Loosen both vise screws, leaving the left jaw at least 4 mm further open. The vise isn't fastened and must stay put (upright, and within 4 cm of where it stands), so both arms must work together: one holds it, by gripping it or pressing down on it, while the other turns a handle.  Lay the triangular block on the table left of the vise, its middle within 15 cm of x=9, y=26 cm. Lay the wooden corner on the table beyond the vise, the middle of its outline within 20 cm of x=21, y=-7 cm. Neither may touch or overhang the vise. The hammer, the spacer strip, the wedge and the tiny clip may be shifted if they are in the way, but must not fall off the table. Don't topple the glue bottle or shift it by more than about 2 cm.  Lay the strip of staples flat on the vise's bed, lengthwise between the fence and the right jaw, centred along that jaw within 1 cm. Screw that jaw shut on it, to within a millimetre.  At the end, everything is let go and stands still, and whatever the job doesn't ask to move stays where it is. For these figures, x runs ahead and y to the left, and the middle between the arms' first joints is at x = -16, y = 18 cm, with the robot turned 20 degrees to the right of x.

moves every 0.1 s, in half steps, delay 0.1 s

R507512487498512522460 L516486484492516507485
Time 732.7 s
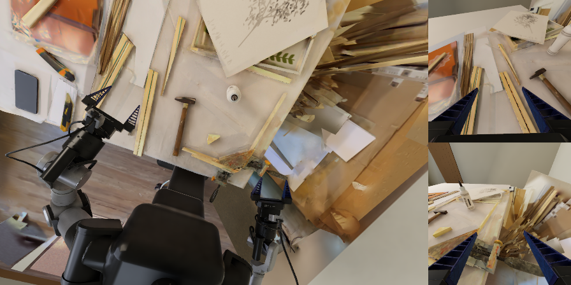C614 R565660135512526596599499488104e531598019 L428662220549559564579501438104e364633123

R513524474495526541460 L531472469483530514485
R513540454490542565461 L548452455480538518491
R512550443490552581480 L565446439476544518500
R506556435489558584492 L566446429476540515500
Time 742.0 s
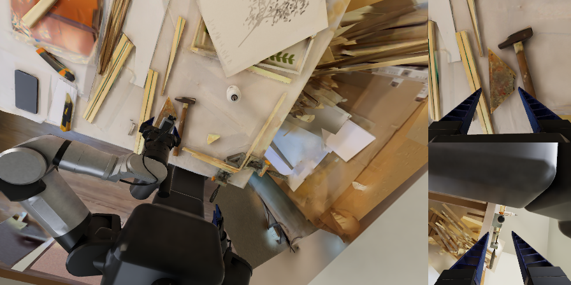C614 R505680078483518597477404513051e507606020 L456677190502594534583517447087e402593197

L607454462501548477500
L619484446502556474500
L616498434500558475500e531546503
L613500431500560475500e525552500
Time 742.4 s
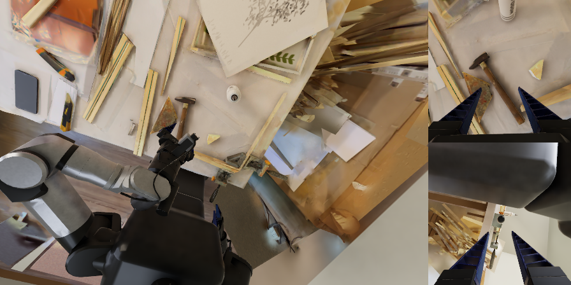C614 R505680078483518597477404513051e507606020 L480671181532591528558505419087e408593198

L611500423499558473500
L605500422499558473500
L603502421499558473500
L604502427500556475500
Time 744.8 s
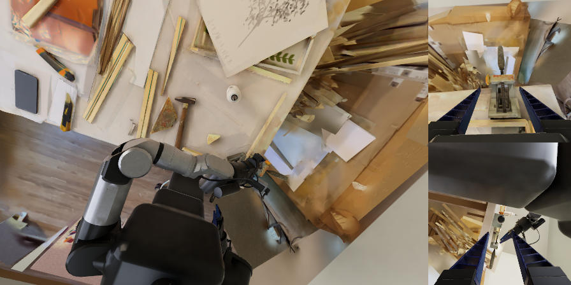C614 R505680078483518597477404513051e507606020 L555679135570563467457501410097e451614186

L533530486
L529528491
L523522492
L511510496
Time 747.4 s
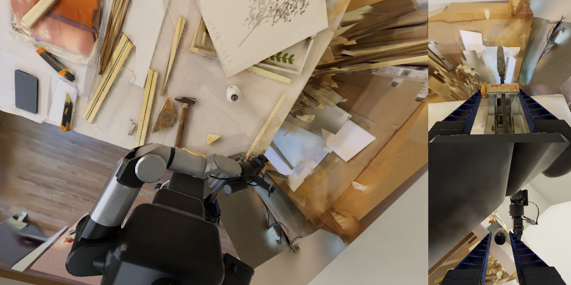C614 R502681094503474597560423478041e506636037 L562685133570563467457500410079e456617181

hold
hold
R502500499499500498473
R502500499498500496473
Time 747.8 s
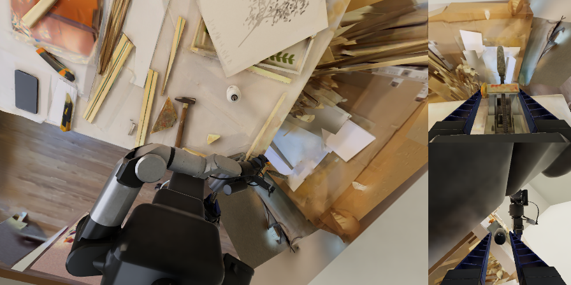C614 R502681094503474597559423477029e506634035 L562685133570563467457500410079e456617181

R500502500486494462485
R500502500475490429493
R500502500465486412493e479396436
R502502499459484404493e459378443
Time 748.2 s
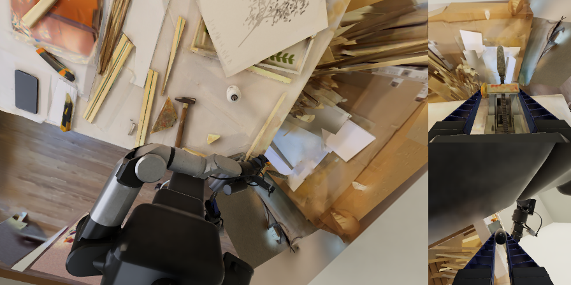C614 R501682094488492599522403495021e505622029 L562685133570563467457500410079e456617181

R505502497453486398490
R505500497454484400490
R505500497451484402490
R508500498450486404490
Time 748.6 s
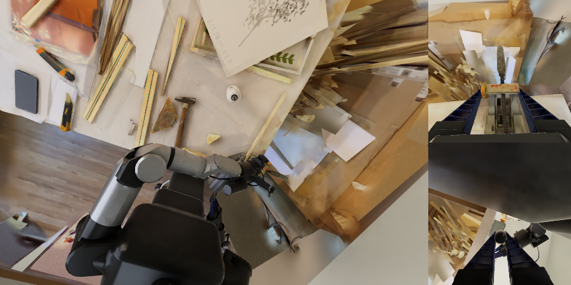C614 R502683094487536592449418526021e492597024 L562685133570563467457500410079e456617181

R508498498455490413490
R508496498459494422504
R506496499476498456500e457450535
R503496501494500489490e508478498
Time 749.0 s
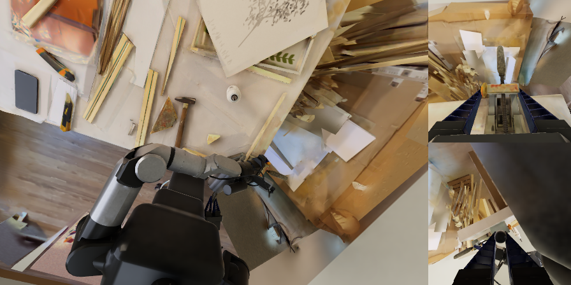C614 R502683093509562578415463539021e476581032 L562685132570563467457500410079e456617181

R501496502
R502498504
R502498504500500500504
R502498504
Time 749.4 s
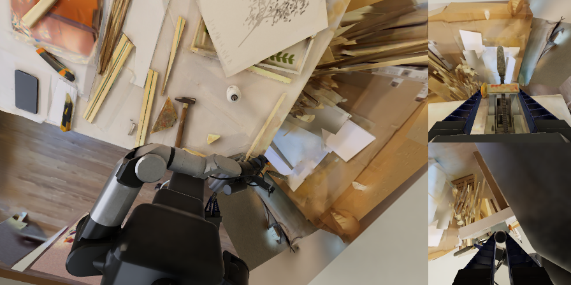C614 R502683093509562578415463539020e476579032 L562685132570563467457500410079e456617180

R502496504500500500490
R503496501
R501498502502500499504
hold
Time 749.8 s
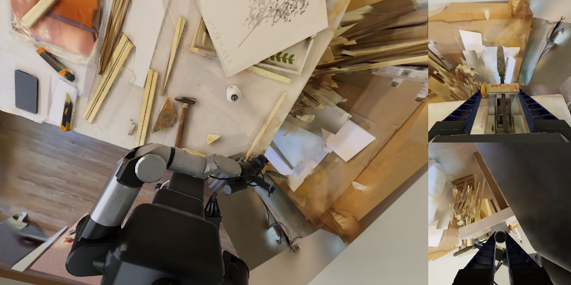C614 R502683093508562578415463539020e477579032 L562685132570563467457500410079e456617180

R501498502500500500490
hold
R503500501500500500504
R500500500501500502518
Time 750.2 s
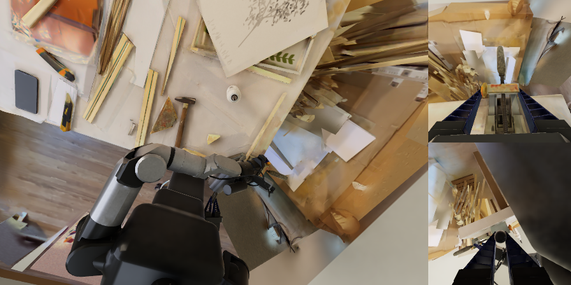C614 R502683093508562578415463539020e478579031 L562685133570563467457500410079e456617180

R500500500503500505517
R495504496518502536511e575526450
R495502496534506566500e616560429
R494506497541508583500
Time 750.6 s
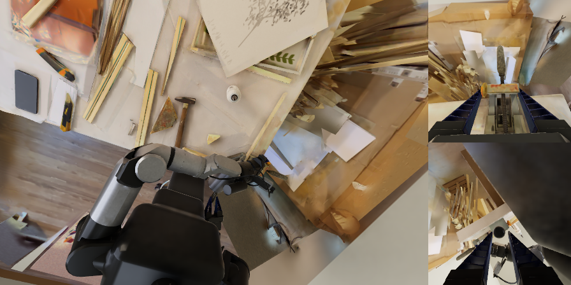C614 R503681094497550587430437534036e488587026 L562685133570563467457501410079e456617180

R494506497546510591500
R494508494546510596500
R493510492544512597500
R493510492540512597500e514634547
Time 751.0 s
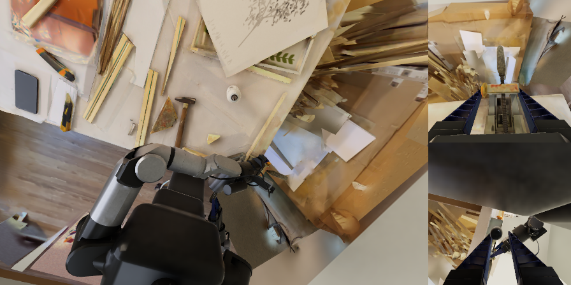C614 R503680094486508599493401507036e505610023 L562685133570563467457501410079e456617180

R493510495538512598500e491628567
R496508497535512588500
R495510498529510582500
R495512498513504545500
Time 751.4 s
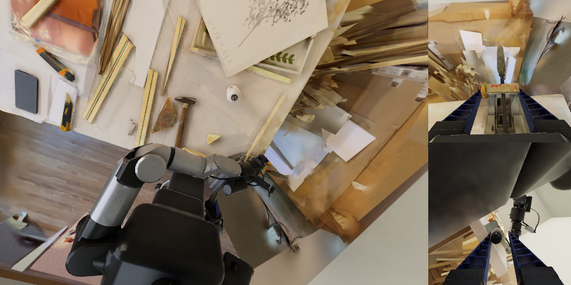C614 R503680094502474597556420478037e506631033 L562685133570563467457500410079e456617181

R493510499501500511500
R498506496
R496504497
R496504497e491498500
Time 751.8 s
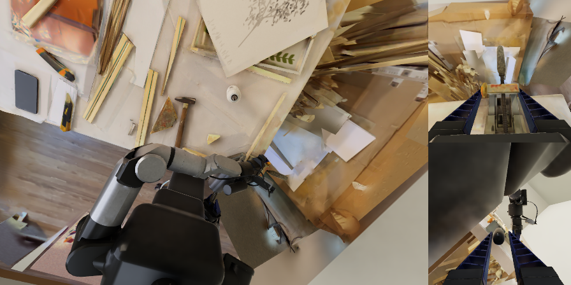C614 R503681094504473596559423476037e505635037 L562685133570563467457500410079e456617181

R496504497e487496501
R498504496e487496501
Re487496501
Re487496501
Re487498501
Re487498501
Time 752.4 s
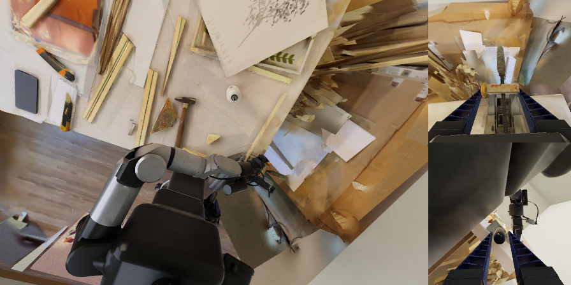C614 R502681094503474597560423477037e506635037 L562685133570563467457500410079e456617181

R499502498499498498476
R499502498498498496476
R497502499486494462487
R497502499475490429493
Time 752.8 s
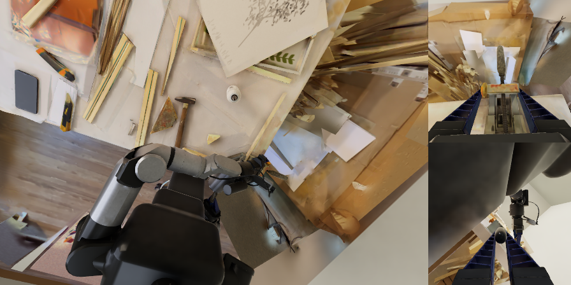C614 R502682094499478598550415482021e506631034 L562685133570563467457500410079e456617181

R497500499465486412493e479396436
R499502498459484404493e457378442
R504502498454484400490
R501502497453484402490
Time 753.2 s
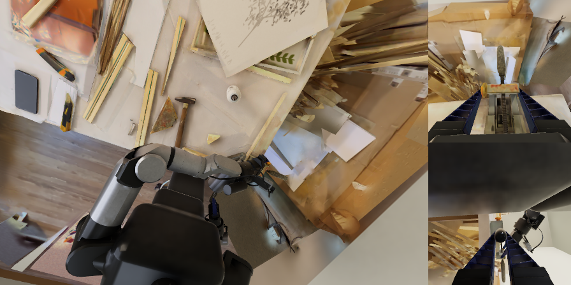C614 R502682094484514598484402511021e500610025 L562685133570563467457500410079e456617181

R503502496451486403490
R503502496449486403490
R504502495452488412490
R504500495458492423490e412414560
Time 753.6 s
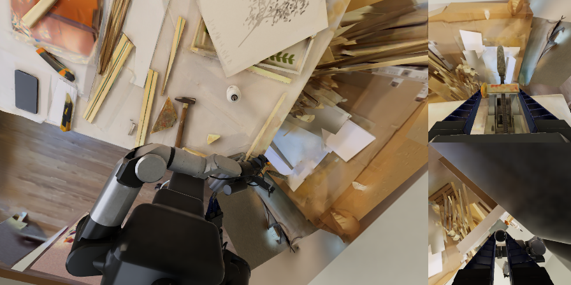C614 R502683093499554584425444535021e485587026 L562685133570563467457500410079e456617181

R503500496477496458490e457452535
R499498498492500490490
hold
hold
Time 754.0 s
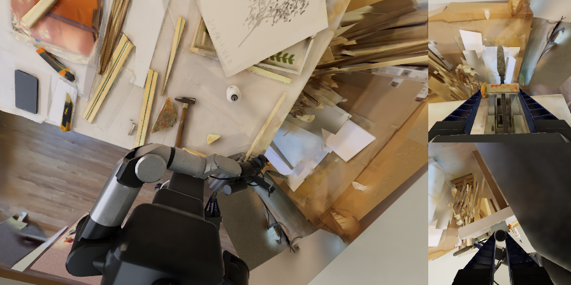C614 R502683093508562578415463538021e477579032 L562685133570563467457500410079e456617181

hold
hold
R500500500501500502517
R500500500500500504517
R498500501518504536512
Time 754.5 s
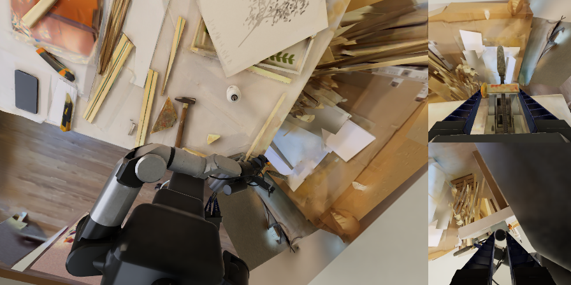C614 R502683093508562578416462538035e481582029 L562685133570563467457500410079e456617181

R499498503537508567500e617562427
R500502500545508582500e634596433
R494502501548510592500
R497504499548512595500
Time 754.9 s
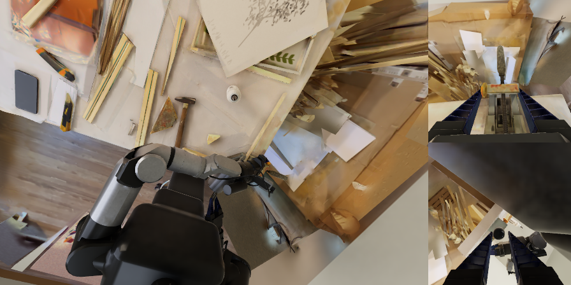C614 R502681094487531594457413523036e498597022 L562685133570563467457500410079e456617181

R496506497545512598500
R498506496543512599500
R499506498541514599500e494630567
R498506501534512591500e472608574
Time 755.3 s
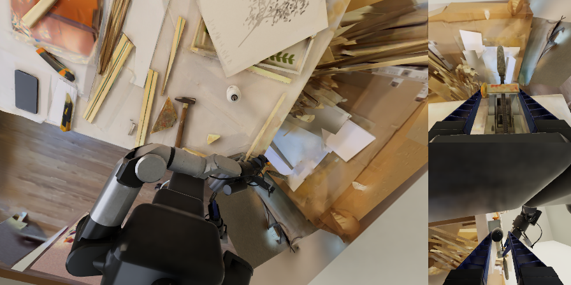C614 R502680093491488599530405491036e507622028 L562685133570563467457500410079e456617181

R502508499528512580500
R502508499515506544500
R496506502504498511500
hold
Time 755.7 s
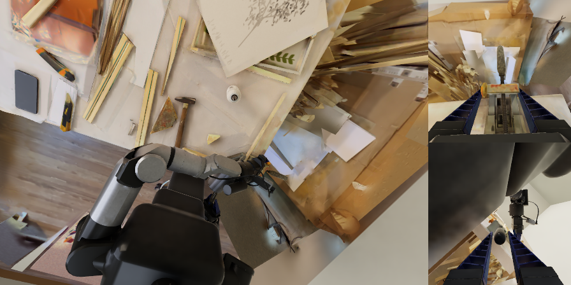C614 R502681094503475597560423478036e505635037 L562685133570563467457500410079e456617181

hold
hold
hold
hold
R502500499499500498477
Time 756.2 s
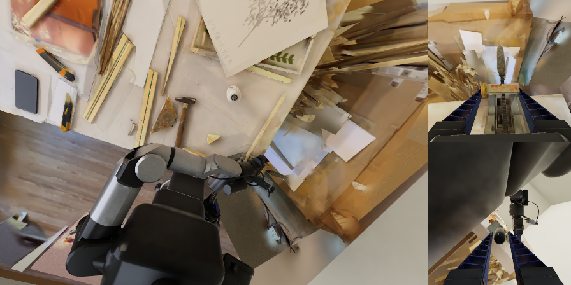C614 R502681094502474597560423478036e506635036 L562685133570563467457500410079e456617181

R500500500498500496477
R498502501486494462487
R500502500475488429493
R499500498465486412493e480398435
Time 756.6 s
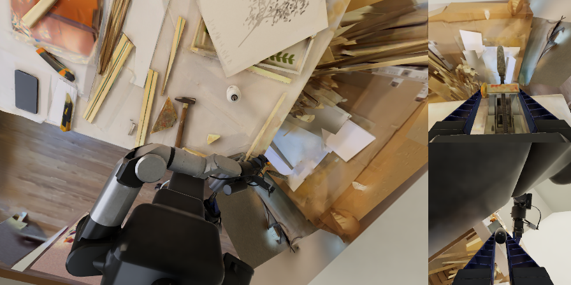C614 R502682094493484598538408488021e505627031 L562685133570563467457500410079e456617181

R500502500460486403493e458380443
R504502498456484399490
R504502498453484402490
R504502498451486402490
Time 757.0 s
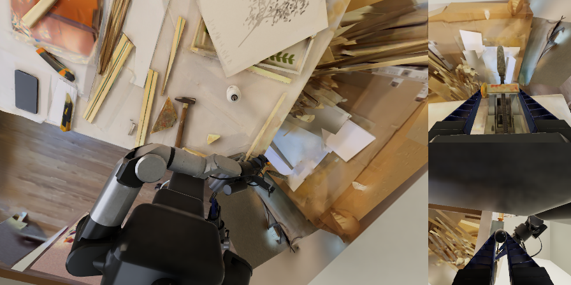C614 R502682094484525596467408518021e496603024 L562685133570563467457500410079e456617181

R505502497449486403490
R504500495452488412490
R505500497457492421490
R504498498477498458490e456452536
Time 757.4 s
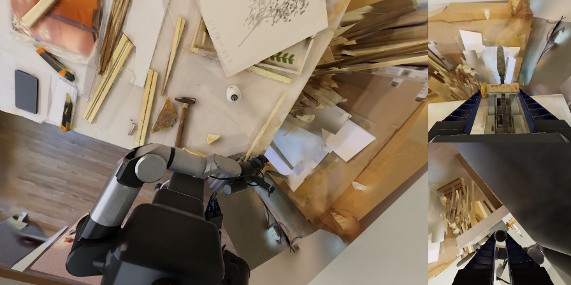C614 R502683093505560580417458537021e481583029 L562685133570563467457500410079e456617181

R504498498492500490490e504480500
hold
hold
hold
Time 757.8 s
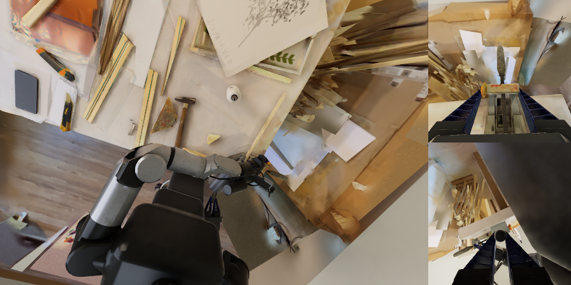C614 R502683093508562578416463538021e476579032 L562685132570563467457500410079e456617180

hold
R500498500501500502517
R500498500502500504517
R498498501519504535512
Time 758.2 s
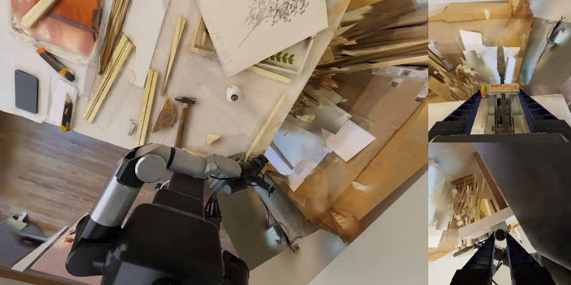C614 R502682093507562578416462538035e481582029 L562685132570563467457500410079e456617180

R498498501537508567500e617562427
R499502498544508583500e634594433
R493504499547510593500
R495504498546514596500
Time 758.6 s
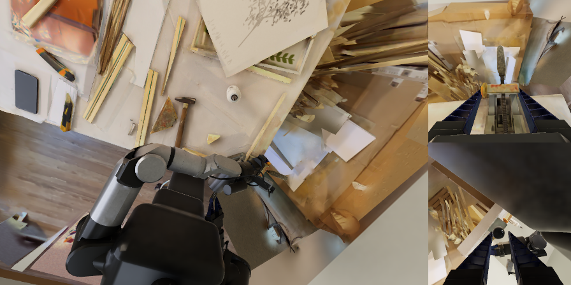C614 R502681094486532594457413523036e498597022 L562685133570563467457500410079e456617180

R496506497544514597500
R496506497543514599500
R499506498542514600500e495632566
R496506497534512591500e476610573
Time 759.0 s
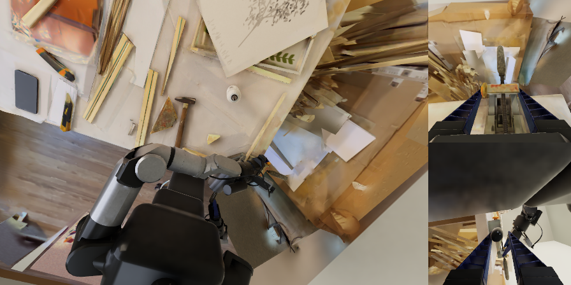C614 R502680094490488599531405491036e507622027 L562685133570563467457500410079e456617180

R501508497527512579500
R499506498515506544500
R496508500504500511500
R501502497
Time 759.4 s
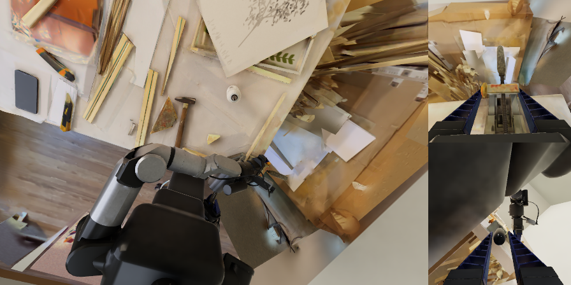C614 R502681094503475597560423478036e505635037 L562685133570563467457500410079e456617180

Re496500500
Re489498501
Re489498501
Re489498501
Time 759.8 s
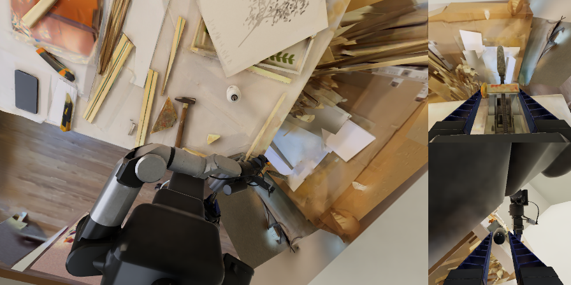C614 R502681094503474597560423478036e506635037 L562685133570563467457500410079e456617180

R500502500499500498477
R499502498500500496477
R497502499486494462487
R497502499473488430493
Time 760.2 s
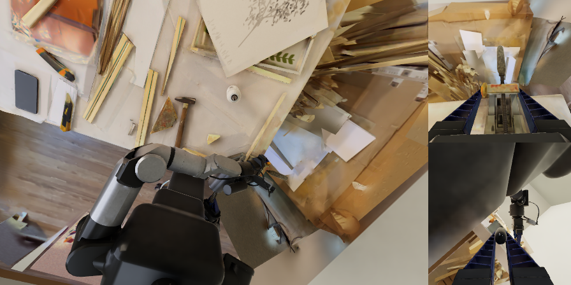C614 R502681094498478598551416482021e505631034 L562685133570563467457500410079e456617180

R499500498465486412493e479396436
R499502498460484403493e456380444
R504502498456486399490
R504502498455484402490
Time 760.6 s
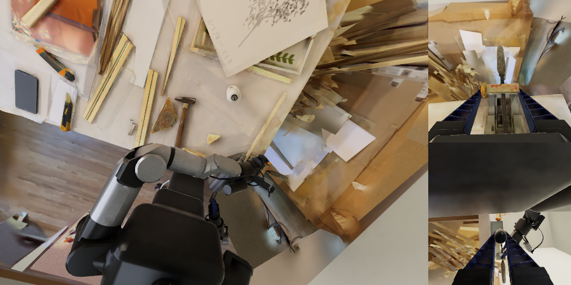C614 R501682094483514598484402512021e500610024 L562685133570563467457500410079e456617180

R504502498451484403490
R505500497451486402490
R505500497454490411504
R505498497458494423500e410414561
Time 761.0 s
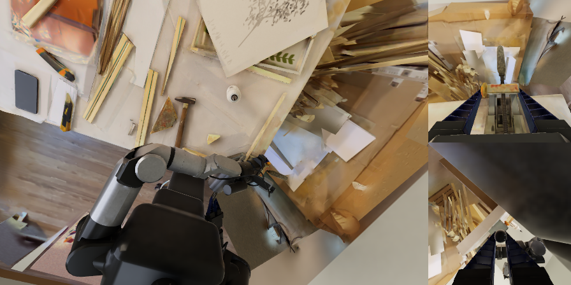C614 R502683093498555584424445534021e485587026 L562685133570563467457500410079e456617180

R504498498477498458490e457452535
R500496500495500491490
R500498500500500500504
hold
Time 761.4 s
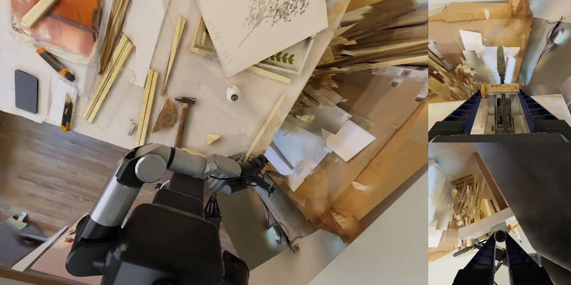C614 R502683093508562578415463538020e477579032 L562685132570563467457500410079e456617180

R501498502501500502517
R501498502502500504517
R499498503518504533511
R498498501536508565500e616560429
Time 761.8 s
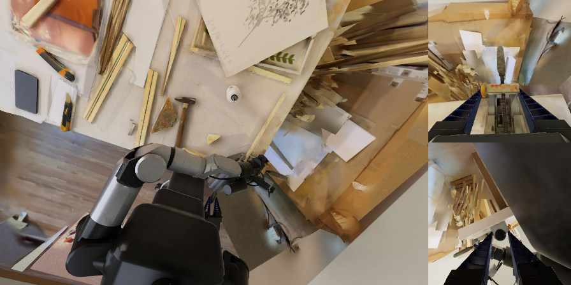C614 R502682093503558582422451538036e483583028 L562685132570563467457500410079e456617180

R499502498544508583500e635596435
R493504499547510593500
R496504500548512595500
R496506497547512598500
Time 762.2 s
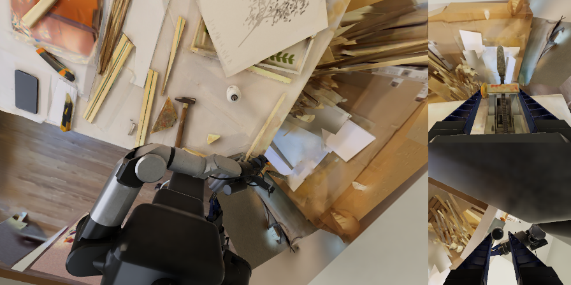C614 R502681094485520597475405516036e502603022 L562685132570563467457500410079e456617180

R498506496542514598500
R497508499538514598500e493628566
R496508500534512591500e474610574
R502508499529512582500
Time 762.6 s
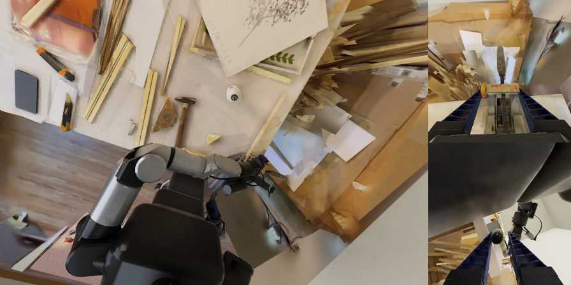C614 R502680093496481598544412485036e506627030 L562685132570563467457500410079e456617180

R502508499515504544500
R494508501503498510500
hold
Re491498500
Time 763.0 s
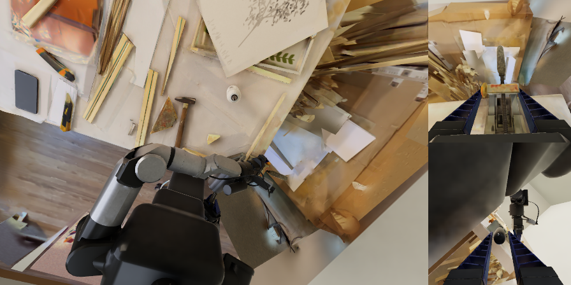C614 R502681093502475597560423478036e506635037 L562685132570563467457500410079e456617180

Re491498500
Re491498500
Re491498500
Re491498500
R500500500499500498477
R500500500498500496477
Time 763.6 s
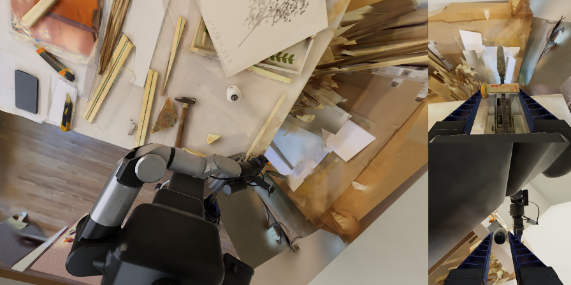C614 R502681093502475597560423479027e506634035 L562685132570563467457500410079e456617180

R500502500486494462487
R497502499475488429493
R499502498465486412493e479396436
R499502498460484403493e458378443
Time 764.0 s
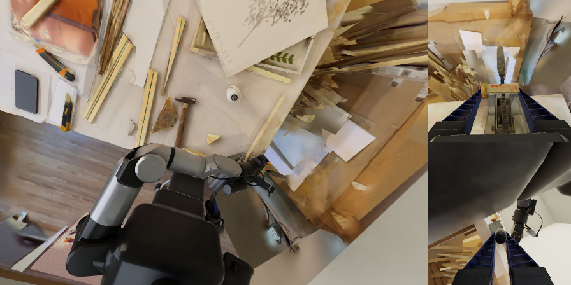C614 R501682093488493599522403495021e506622028 L562685132570563467457500410079e456617180

R504502498456484399490
R503502496452484401490
R503502496451486402490
R503502496449486403490
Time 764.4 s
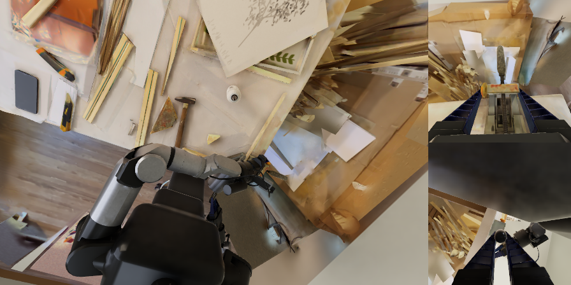C614 R502683093487537592449418526021e493597024 L562685132570563467457500410079e456617180

R504502495453488414490
R505500497458492423490e413414562
R504498498476496456490e456450536
R502498499492500490490
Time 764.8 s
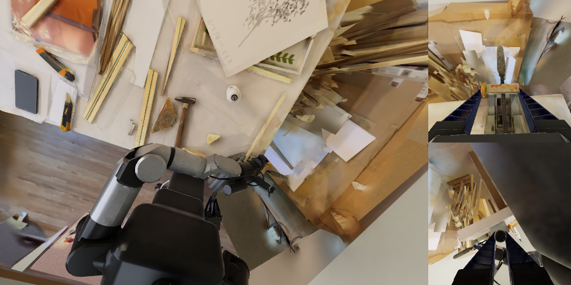C614 R502683093508562578415463538021e478580031 L562685132570563467457500410079e456617180

R502498499
hold
hold
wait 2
R500500500501500502517
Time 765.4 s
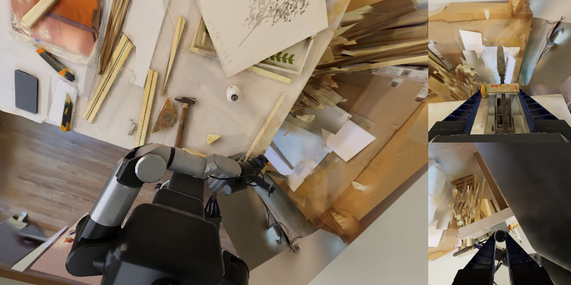C614 R502683093508563578415463538021e478579031 L562685132570563467457500410079e456617180

R500500500503500505517
R498500501519504535512e574526448
R498500501534508566500e618560428
R494502501544508583500
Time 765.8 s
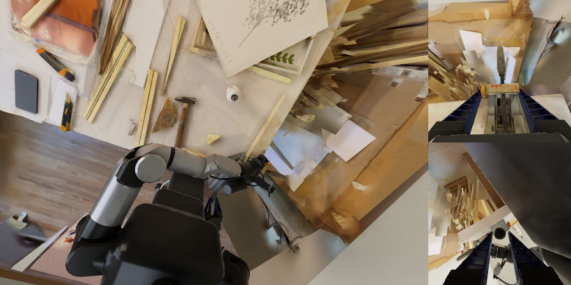C614 R502682093497552585430438535036e488586026 L562685132570563467457500410079e456617180

R496502500548512592500
R496506497546512596500
R497506499544512597500
R497506499542514598500e516636546
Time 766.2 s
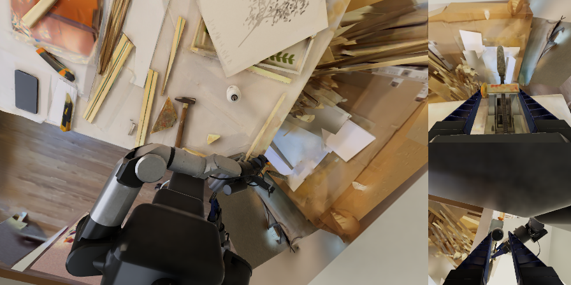C614 R502680093484509598493401508036e505610023 L562685132570563467457500410079e456617180

R497508499540514597500e489632568
R500508500533514589500
R500508500529512582500
R496506500515506544500
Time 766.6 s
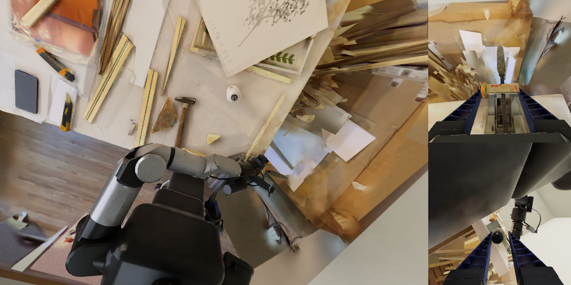C614 R502680093501476597556420480036e505630033 L562685132570563467457500410079e456617180

R494508501503500510500
hold
hold
hold
